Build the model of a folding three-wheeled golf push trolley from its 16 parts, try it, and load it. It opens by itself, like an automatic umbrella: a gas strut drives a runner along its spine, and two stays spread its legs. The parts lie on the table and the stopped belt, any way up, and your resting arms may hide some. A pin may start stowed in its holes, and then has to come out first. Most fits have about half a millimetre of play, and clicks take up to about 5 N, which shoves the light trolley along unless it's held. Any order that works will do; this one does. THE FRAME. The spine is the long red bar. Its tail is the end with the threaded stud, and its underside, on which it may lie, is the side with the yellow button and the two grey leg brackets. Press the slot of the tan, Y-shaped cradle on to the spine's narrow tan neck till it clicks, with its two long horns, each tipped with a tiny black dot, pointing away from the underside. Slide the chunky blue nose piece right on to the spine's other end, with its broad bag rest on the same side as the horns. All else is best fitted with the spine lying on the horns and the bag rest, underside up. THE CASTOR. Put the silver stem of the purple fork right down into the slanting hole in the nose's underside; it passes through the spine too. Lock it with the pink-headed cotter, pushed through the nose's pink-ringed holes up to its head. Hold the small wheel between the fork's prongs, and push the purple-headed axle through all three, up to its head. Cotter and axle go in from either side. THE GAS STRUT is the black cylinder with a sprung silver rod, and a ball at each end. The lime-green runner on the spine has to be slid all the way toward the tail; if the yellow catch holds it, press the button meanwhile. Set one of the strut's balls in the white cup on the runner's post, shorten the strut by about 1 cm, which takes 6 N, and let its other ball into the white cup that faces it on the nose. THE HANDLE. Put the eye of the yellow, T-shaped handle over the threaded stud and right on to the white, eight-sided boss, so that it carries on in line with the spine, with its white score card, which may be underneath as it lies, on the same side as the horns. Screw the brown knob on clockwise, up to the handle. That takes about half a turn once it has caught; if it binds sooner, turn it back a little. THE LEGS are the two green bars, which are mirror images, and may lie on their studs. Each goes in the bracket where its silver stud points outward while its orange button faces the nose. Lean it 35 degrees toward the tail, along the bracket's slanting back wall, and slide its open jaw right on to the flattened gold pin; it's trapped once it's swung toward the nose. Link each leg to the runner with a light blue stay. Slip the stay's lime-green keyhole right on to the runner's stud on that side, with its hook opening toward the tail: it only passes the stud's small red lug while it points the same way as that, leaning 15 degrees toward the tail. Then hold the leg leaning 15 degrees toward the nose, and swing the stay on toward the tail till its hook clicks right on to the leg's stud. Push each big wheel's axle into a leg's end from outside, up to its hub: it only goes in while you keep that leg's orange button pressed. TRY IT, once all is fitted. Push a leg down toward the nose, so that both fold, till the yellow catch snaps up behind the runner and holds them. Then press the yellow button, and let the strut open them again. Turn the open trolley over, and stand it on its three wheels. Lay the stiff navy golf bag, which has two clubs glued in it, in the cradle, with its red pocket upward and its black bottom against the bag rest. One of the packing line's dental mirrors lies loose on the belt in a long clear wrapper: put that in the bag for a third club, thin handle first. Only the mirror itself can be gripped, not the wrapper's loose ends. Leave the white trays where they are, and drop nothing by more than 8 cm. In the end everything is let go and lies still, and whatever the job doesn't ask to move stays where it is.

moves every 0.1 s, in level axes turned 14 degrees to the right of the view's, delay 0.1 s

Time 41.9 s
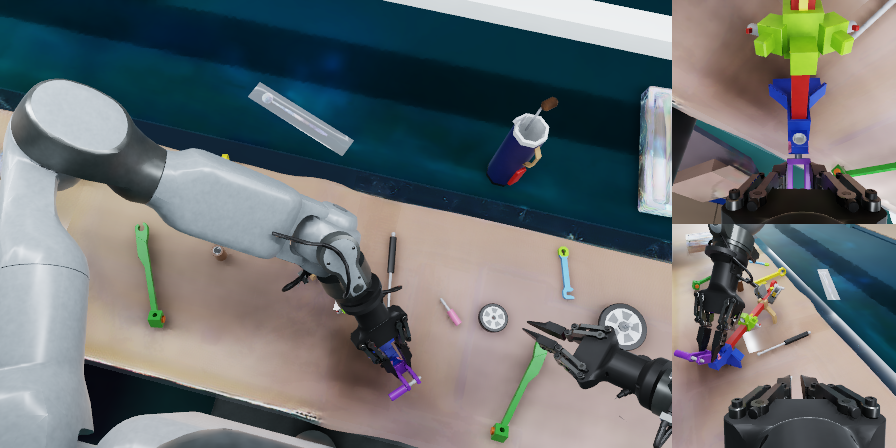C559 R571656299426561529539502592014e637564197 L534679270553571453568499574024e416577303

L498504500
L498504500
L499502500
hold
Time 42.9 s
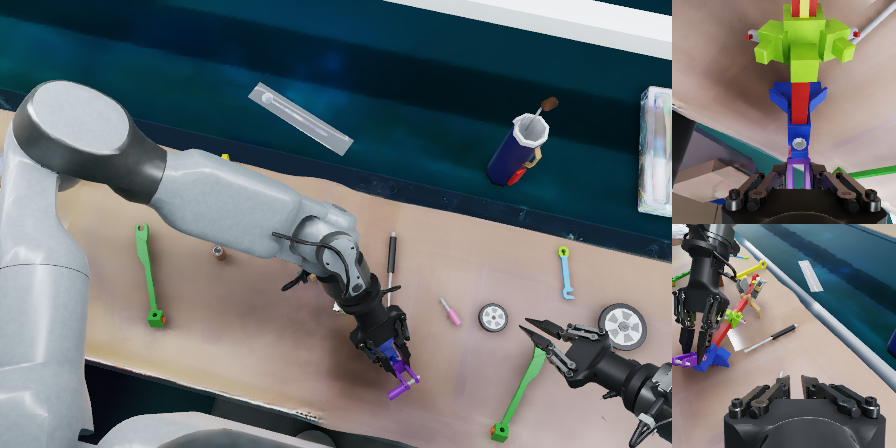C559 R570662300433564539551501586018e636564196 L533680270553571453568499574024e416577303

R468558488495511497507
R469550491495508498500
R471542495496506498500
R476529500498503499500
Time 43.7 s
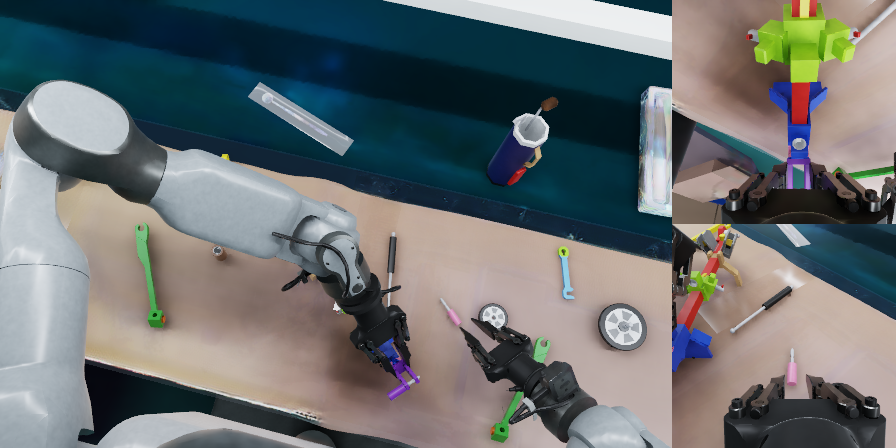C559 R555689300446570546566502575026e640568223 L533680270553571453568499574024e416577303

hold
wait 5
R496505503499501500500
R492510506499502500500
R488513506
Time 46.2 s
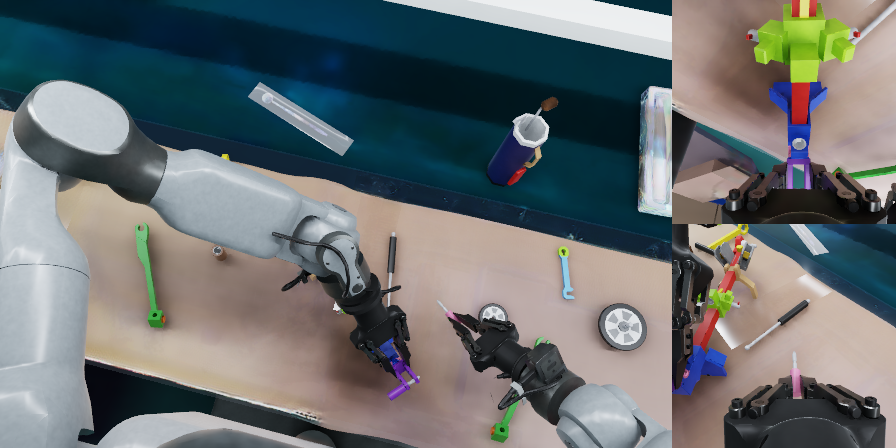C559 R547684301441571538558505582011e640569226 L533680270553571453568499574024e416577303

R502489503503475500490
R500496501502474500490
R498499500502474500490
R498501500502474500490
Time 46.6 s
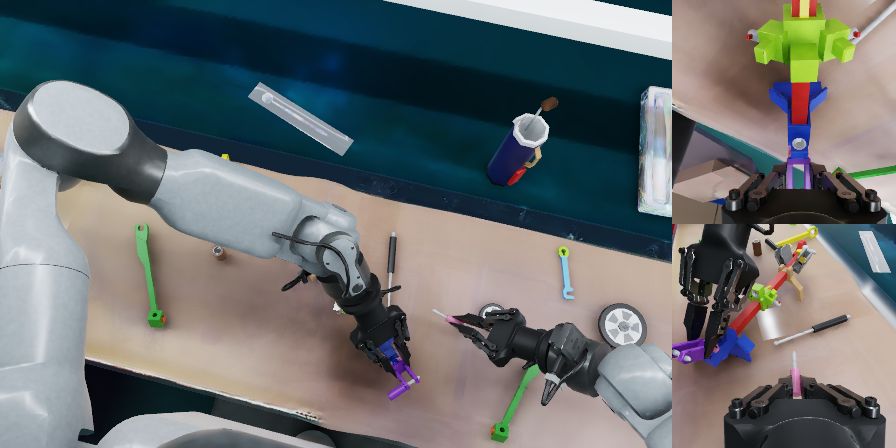C559 R547681299430570514523504597011e639569230 L533680270553571453568499574024e416577303

R498502499501473500490
R498502499501473499490
R497502500502473499490
R495501498501472500490
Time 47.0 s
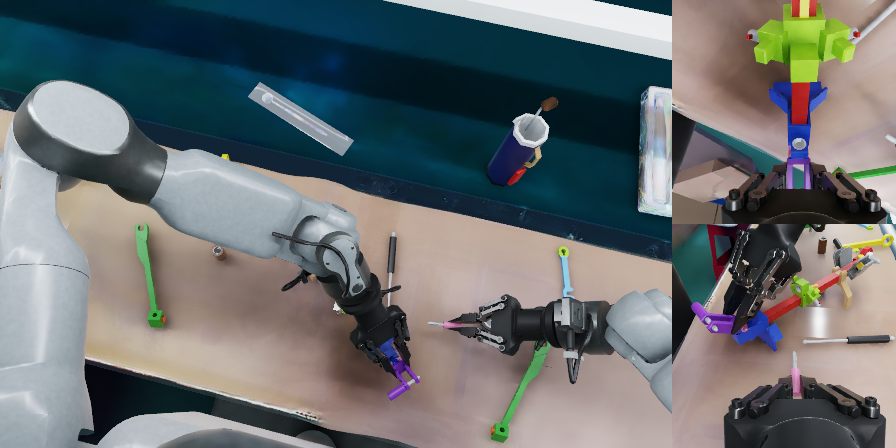C559 R546681296429570487485503599011e636570246 L533680270553571453568499574024e416577303

R495502497501472500490
R492501496501473500490
R490500493501473500490
R487499489501476500490
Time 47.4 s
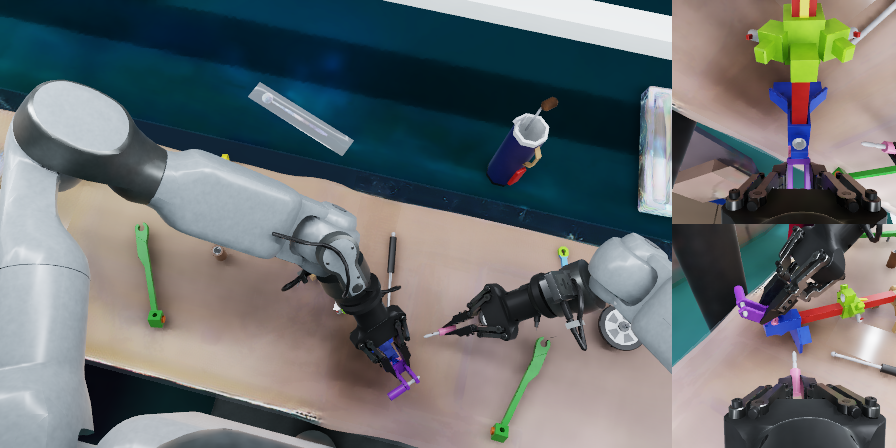C559 R545682294438569464452502588011e630571261 L533680270553571453568499574024e416577303

R485498487501480500490
R485498487501488501490
R485498488501494501490
R492499492
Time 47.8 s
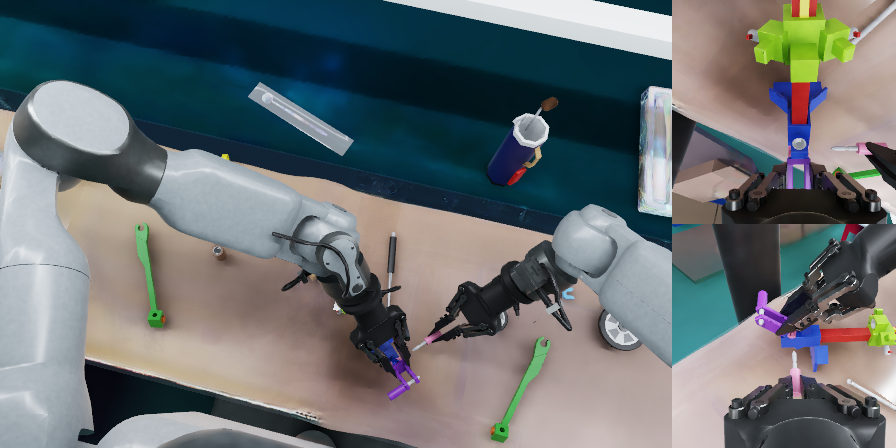C559 R539681289450570449430501571011e624572272 L533680270553571453568499574024e416577303

R497499497
hold
hold
R498500498498499501490
R497500496497499503490
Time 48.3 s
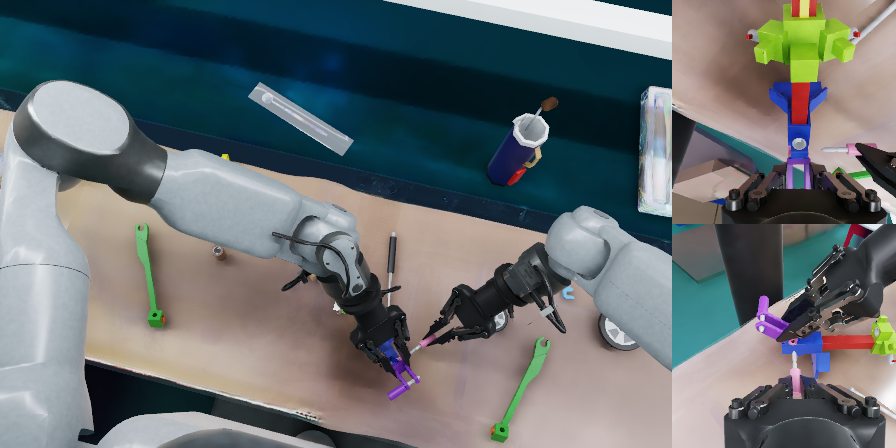C559 R538681287450569448428501570011e624572272 L533680270553571453568499574024e416577303

R496501495
R496501494
R496500496
R498500497
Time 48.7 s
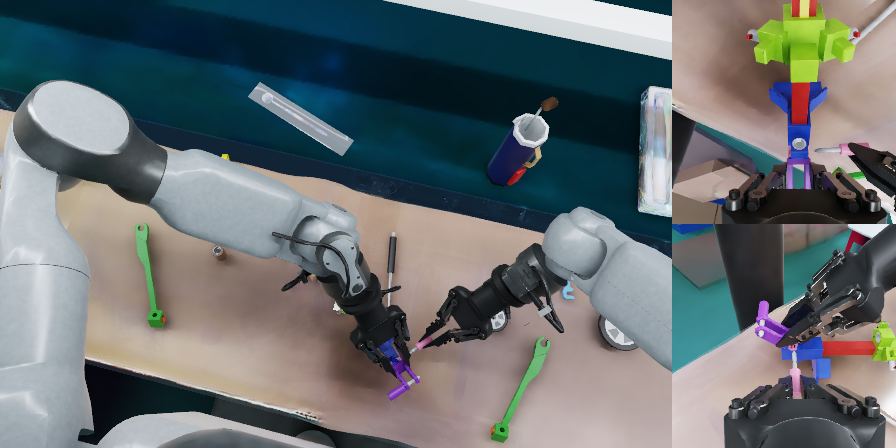C559 R536681286449567446428501570011e623573273 L533680270553571453568499574024e416577303

hold
hold
hold
hold
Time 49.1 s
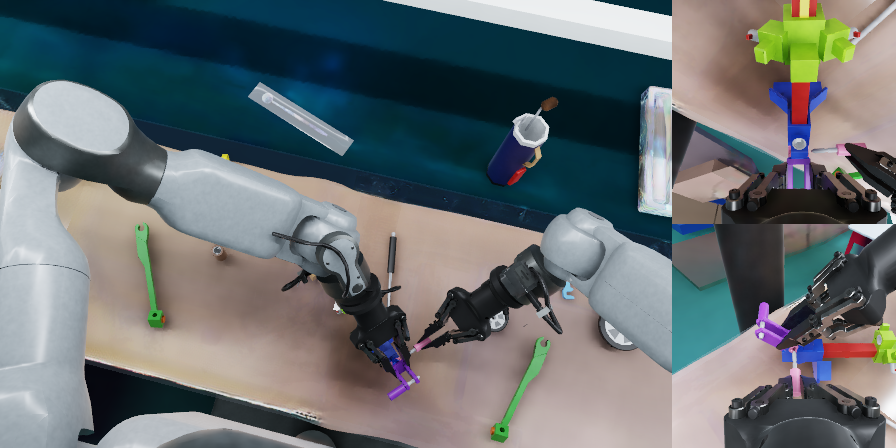C559 R536681285449567446428501569011e623573273 L533680270553571453568499574024e416577303

hold
R500500499
R499500497501500499490
R497500496
R496498495
R495499495
R494500493
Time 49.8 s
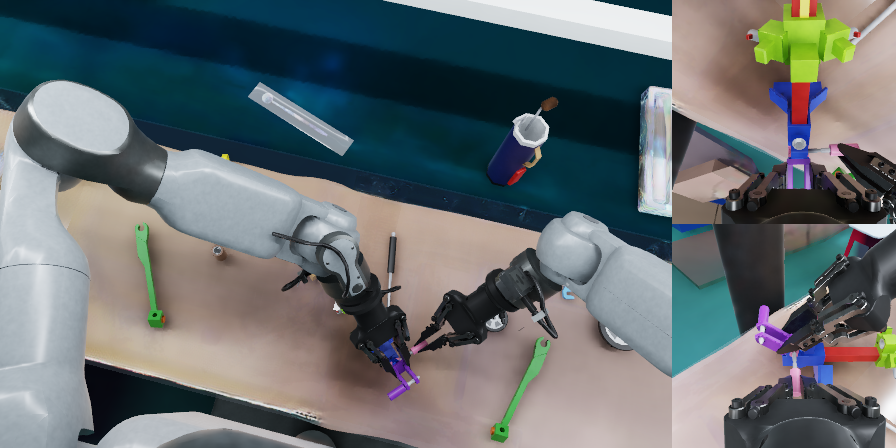C559 R534681284449568447428501569011e623573272 L533680270553571453568499574024e416577303

R494500493
R494500493
R496500494
R498501496e502505496
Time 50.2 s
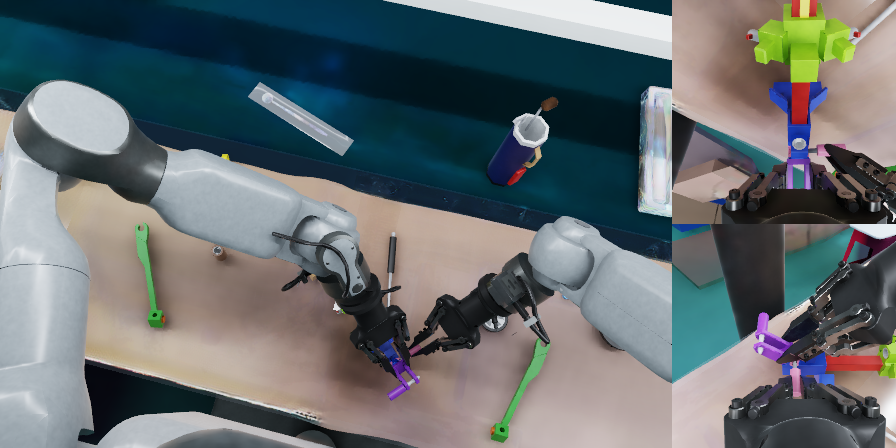C559 R532681281449568447428501569011e624573272 L533680270553571453568499574024e416577303

R498501497e502506497
R498500496
R498499496
R497499496
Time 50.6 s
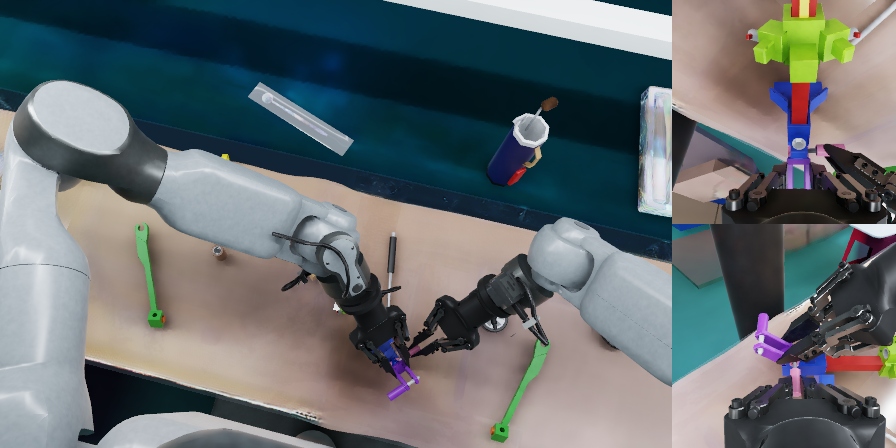C559 R532681281449568447428501570011e624574271 L533680270553571452568499574024e416577303

R496500496
R495501496
R495501495
R495501495
R495500494
R495500494
R495500495
R495500495
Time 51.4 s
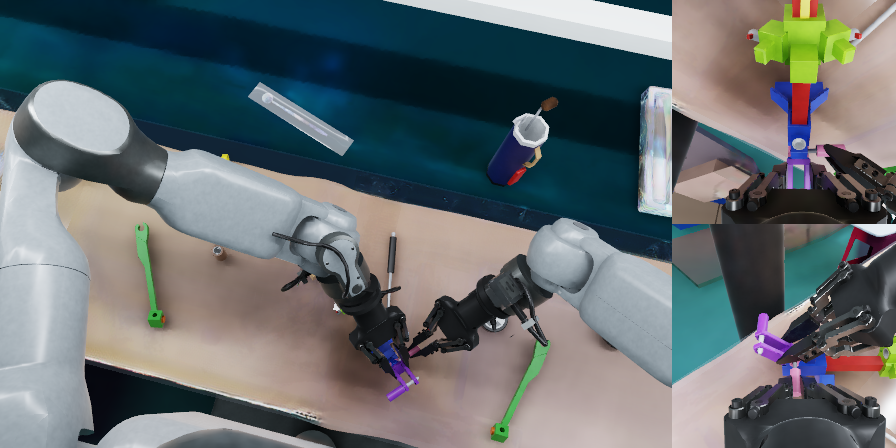C559 R532681281450569447428501570011e624574271 L533680269552571452568499573024e416577303

R495500495
R495500495
R495500495
R495500495
R495500495
R495500495
R495500495
R495500495
R495500495
R495500495
R497500496500501500490
R498499498501501499490
R497498497
R496497496
R495499496
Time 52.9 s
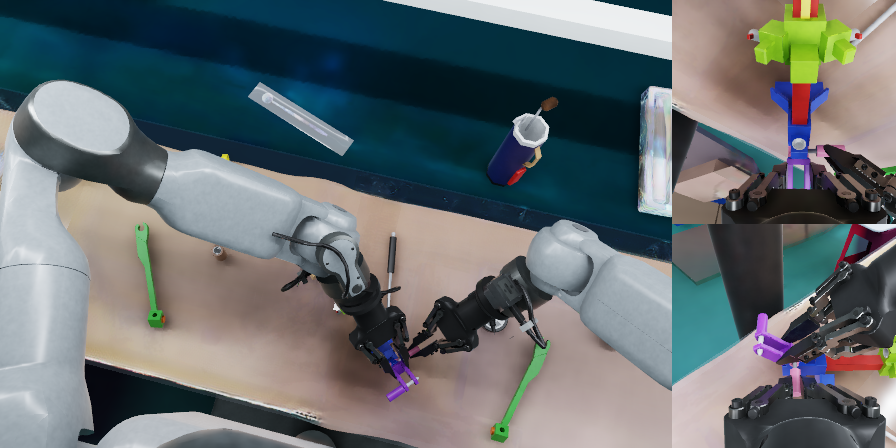C559 R532681281450570449429501570011e625574270 L533680269552571452568499573024e416577303

R494500496
R494501495
R495501493
R494500492
R494498491 L501500502
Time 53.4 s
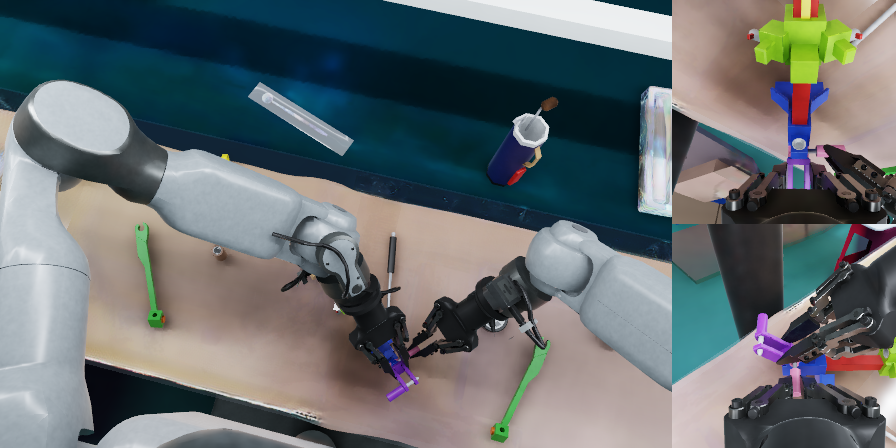C559 R532681281450570449429501570011e625573270 L533680269552571452568499573024e416577303

R493499491 L501500502
R492500492 L501499502
R492499492 L501499502
R492499492 L501499502
R492499492 L501499503
R492499492 L502499503
R492499492 L502499503
R492499492 L501499503
R492499492 L501499502
R492499492 L502499502
R492499492 L502499503
R492499492 L502499503
R492499492 L501499503
R492499492 L502499503
R492499492 L502499503
R495499495 L502499503
R497499497499500501490 L502499503
R499499499 L502499503
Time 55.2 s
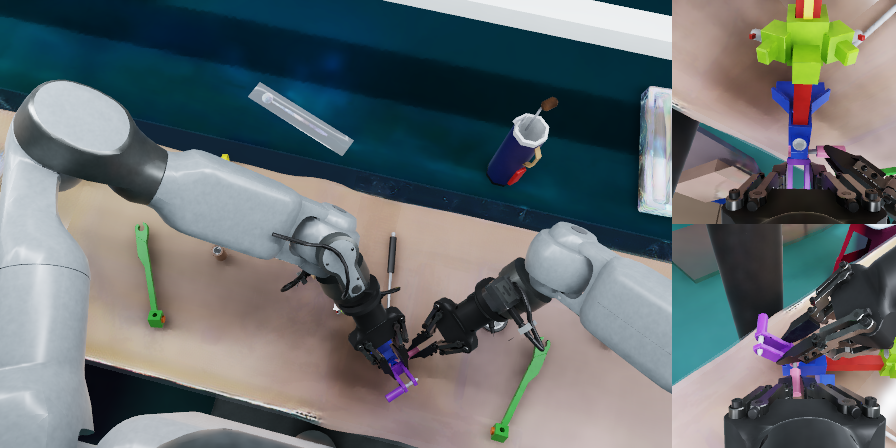C559 R532681280451571449429501571011e625573270 L533681269552571452568500573024e416577303

R502499502500500500490 L501499503
R504499504 L501500502
R505499505 L501500502
R506499506
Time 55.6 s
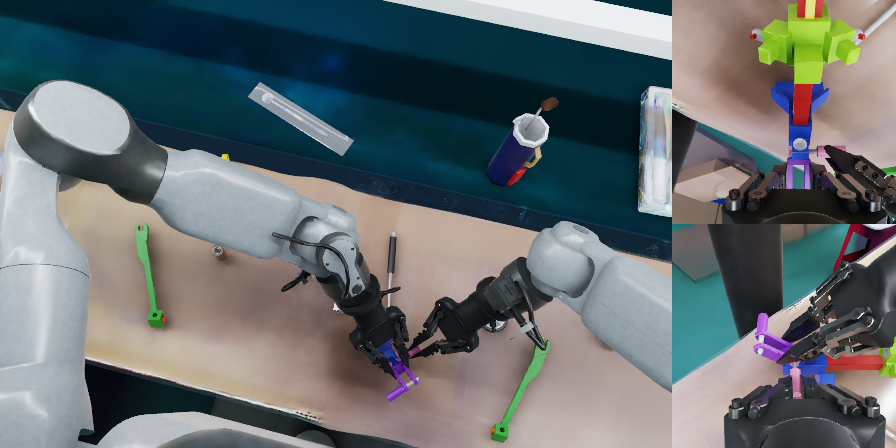C559 R532681281450571449429501571012e625573270 L533681269552571452568499573024e416577303

R506498506501501499490
R505498505
R505499505
R505499505
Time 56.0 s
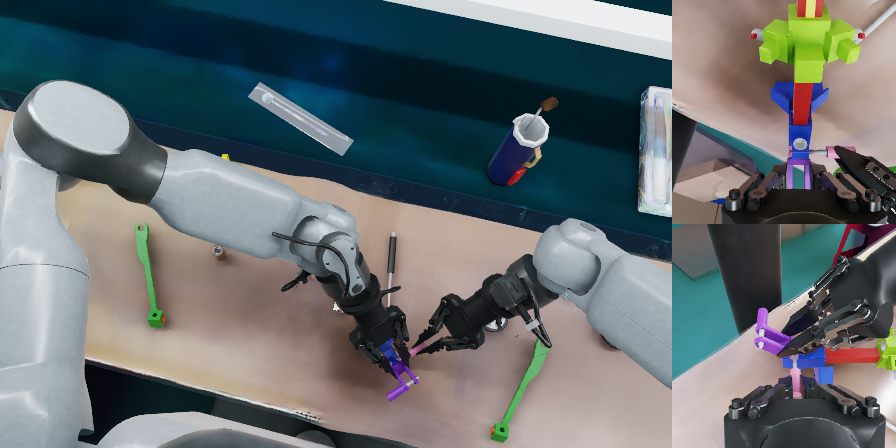C559 R534681283450571450430501571012e626573269 L533680270553571452568499574024e416577303

R506499505
R504499503
R502499502
hold
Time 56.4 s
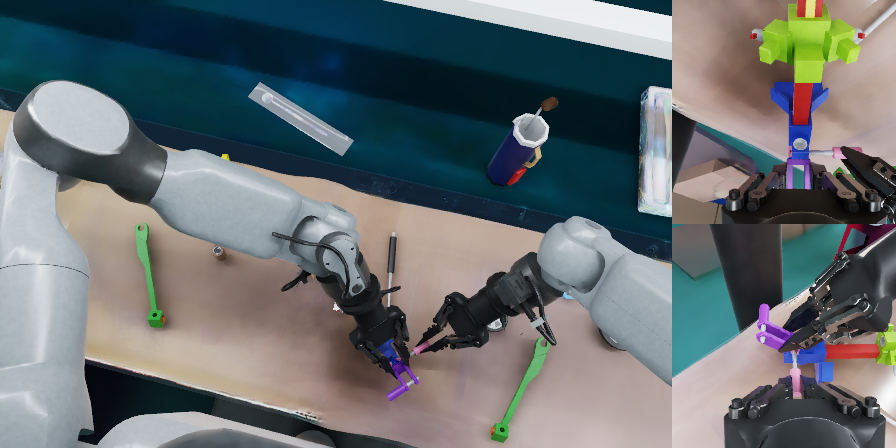C559 R536681284451571450430501571012e626573269 L533680270553571452568499574024e416577303

hold
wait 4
R498501500
R497502499499500501490
R494502496
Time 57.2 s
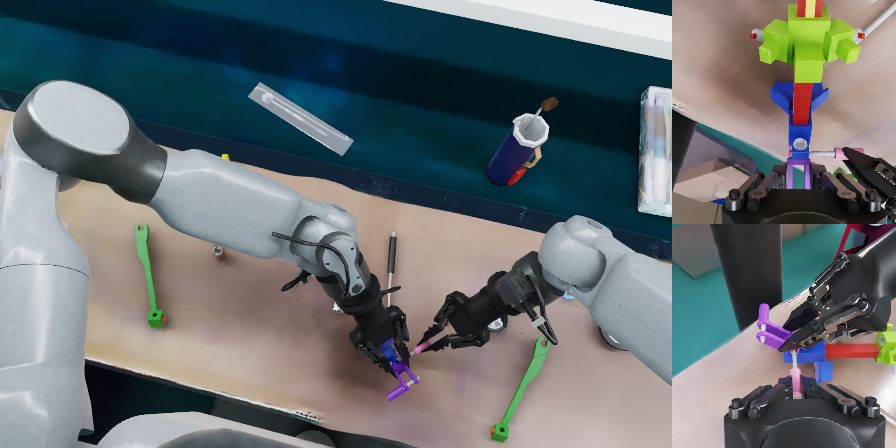C559 R536680284450571450430501571012e626573269 L533680270553571452568499574024e416577303

R493502493
R492501491
R491501491
R494500494
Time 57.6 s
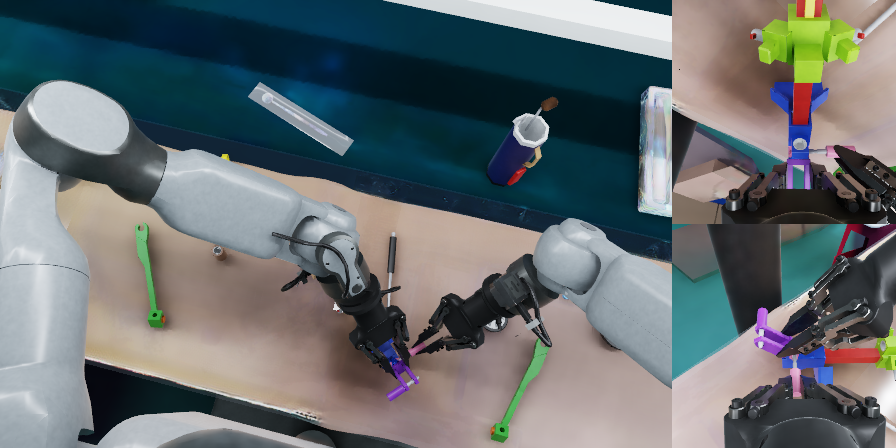C559 R534681282450571450430501571012e625573269 L533680270553571452568499574024e416577303

R496501496
R496502497
R496501496
R497500495
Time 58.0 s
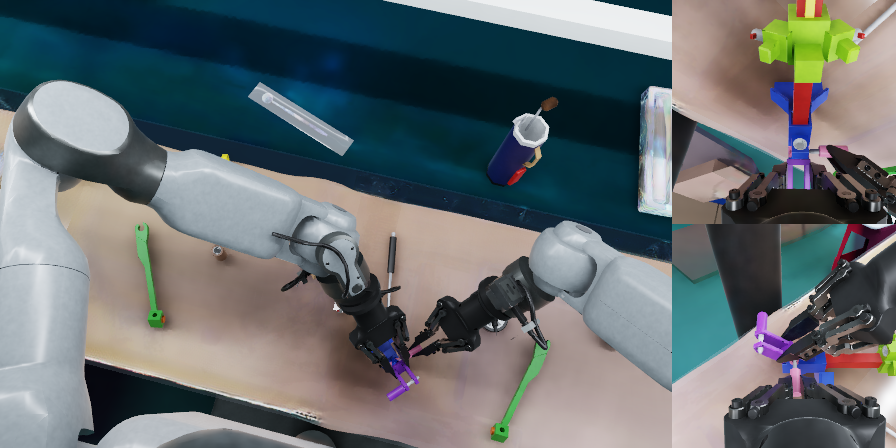C559 R533681281450571450430501571012e625573269 L533680270553571452568499574024e416577303

R497500496
R496499497
R495500498
R495501498
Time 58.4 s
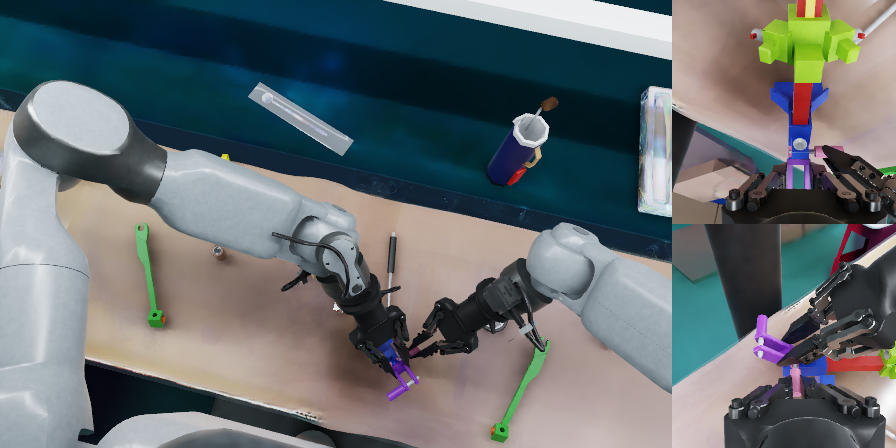C559 R532681280450571450430501571012e625573269 L533680270553571452568499574024e416577303

R496501497
R496501496
R497501497
R498501498
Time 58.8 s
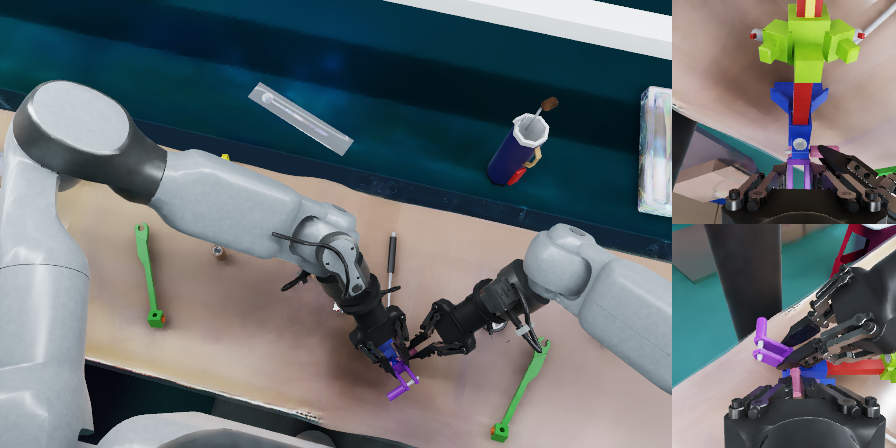C559 R531681280450571450430501571012e625573270 L533680270553571452568499574024e416577303

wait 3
R499500499500500500514
R499500499500500500510
R499500499500500500507
hold
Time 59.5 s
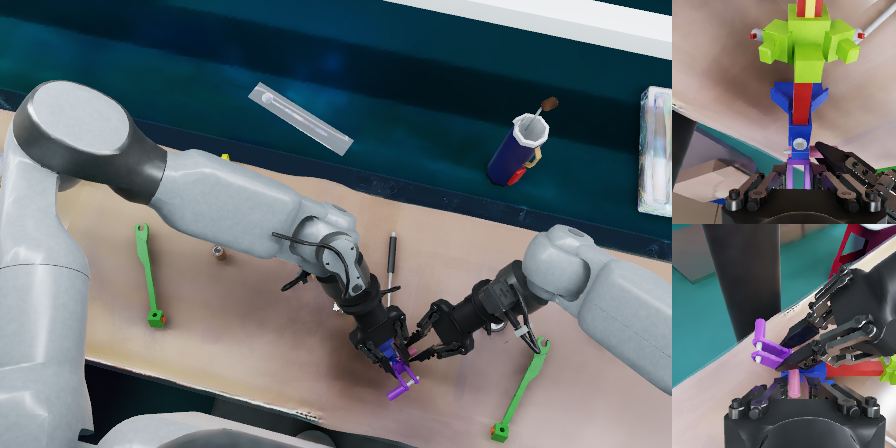C559 R530681280450571450430501571020e625573269 L533680270553571452568499574024e416577303

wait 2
R505493504
R510486509
R513481516
R514480519
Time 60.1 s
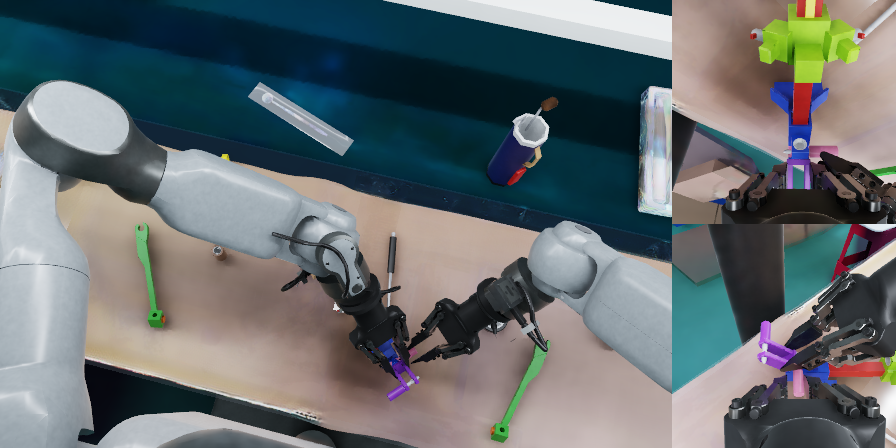C559 R533678280451570449429502571021e627572268 L533680270553571453568499574024e416577303

R522483523501511502500 L500500500500501500514
R529486525500520504500 L500500500500501500505
R538498521499526505515 L501498498
R539506517500528505515 L502497495
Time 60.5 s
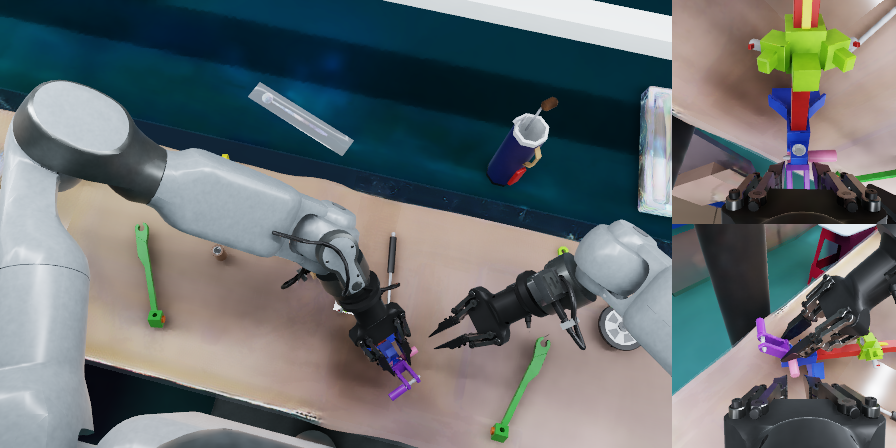C559 R541672288440568458442499582022e632570258 L533681271552571453567499574031e416577303

R541514510498529505521 L502497496
R540515507498529506513 L501497497
R542518505498529505517 L501498498
R542518504498529505512
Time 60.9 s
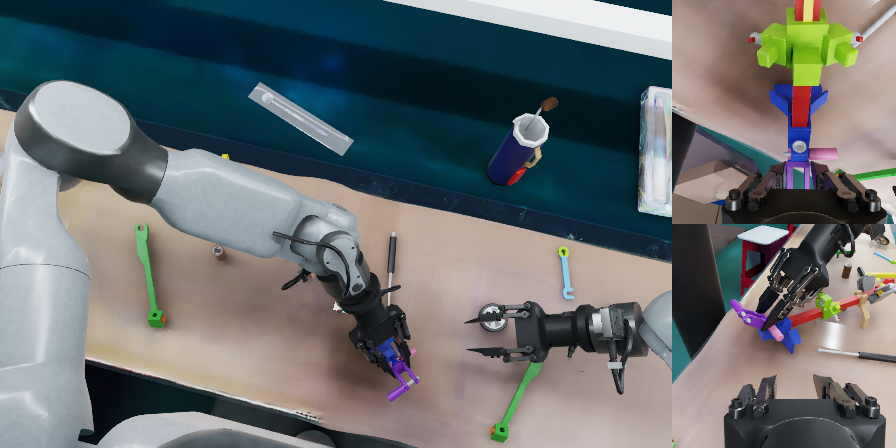C559 R556676294423562486479496598045e638570239 L533681270552571452568499573029e416577303

R541519504498529505517
R541519504497528506512
R537519504497527506509
R534521506497527504500
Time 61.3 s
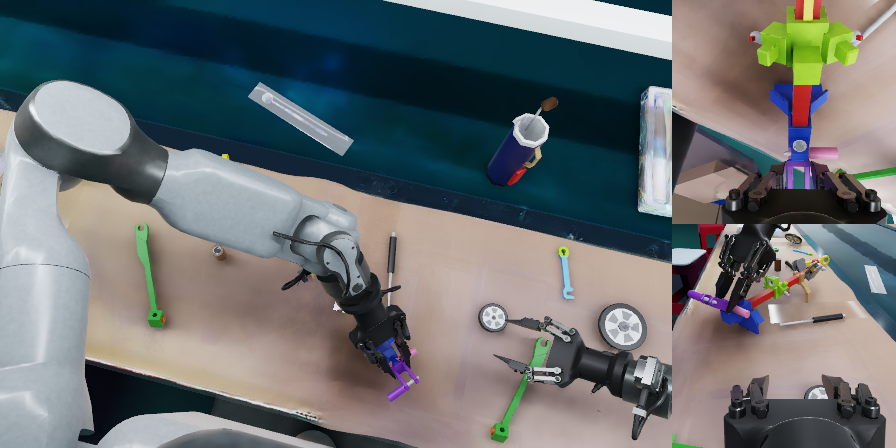C559 R570682297418554518520498598063e640569228 L533681270552571452568499573029e416577303

R520520507498523504500
R510519508498519504500 Le497504498
R497516506498511503500 Le497505498
R490513505499505501500
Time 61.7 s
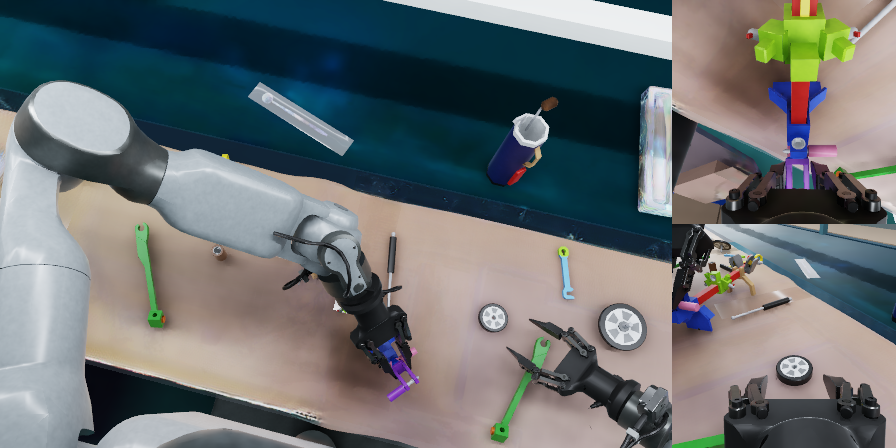C559 R577689301424550542549502587066e640570228 L533680270552571452568499573029e416578303

R492506504
R495502501
hold
hold
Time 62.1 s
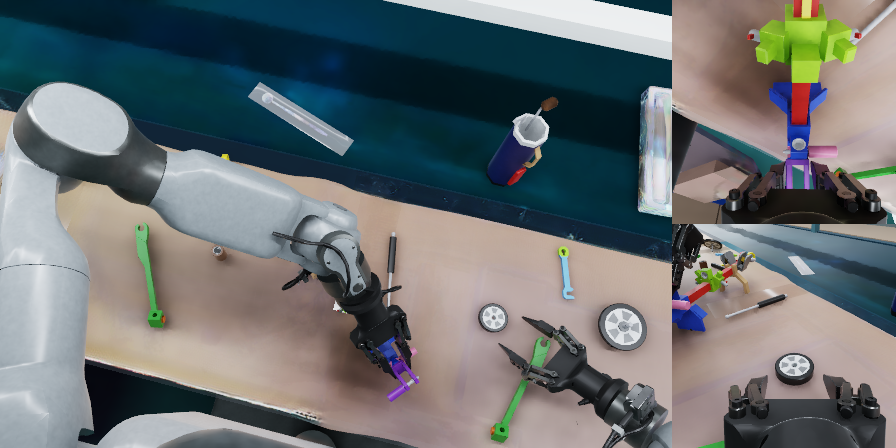C559 R575692302425550544552503586066e639571231 L533681270552571452568499573029e416578303

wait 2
R496503504
R490507507
R485509507499500499500
R485510507
